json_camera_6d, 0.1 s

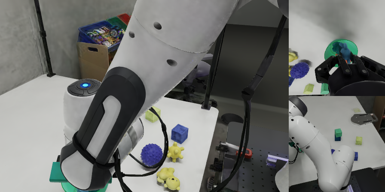R -182 239 654, -18 76 63, -98 -10 -17, 31. Camera 644, 0 -87 -49
{"arm": {"position": [-0.182, 0.239, 0.654], "rotation": [0.068, 0.646, -0.760, -0.981, -0.097, -0.170], "gripper": 0.031}}

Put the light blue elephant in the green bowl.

{"arm": {"position": [-0.194, 0.252, 0.665], "rotation": [0.072, 0.650, -0.757, -0.974, -0.118, -0.193], "gripper": 0.000}}
